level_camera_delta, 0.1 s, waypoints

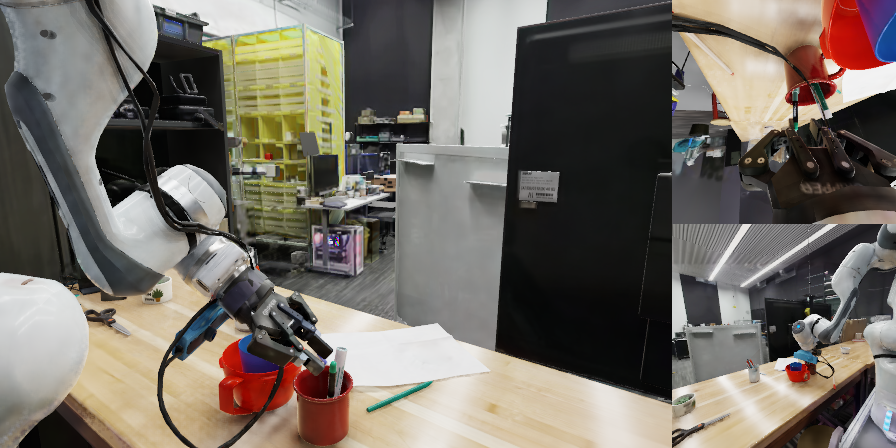R -26 308 535, 75 63 -18, 32 -12 94, 30. Camera 442, 0 21 98, 100 1 0

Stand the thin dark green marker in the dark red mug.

R468413499498501501549
